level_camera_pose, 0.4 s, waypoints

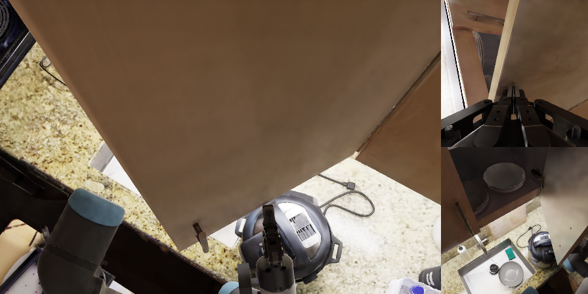R 96 1077 195, -13 -60 79, 2 -80 -60, 1. Camera 1825, 0 95 30, 100 0 0
R524769299487440579502420440001

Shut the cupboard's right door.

R520769305488438578502422438000
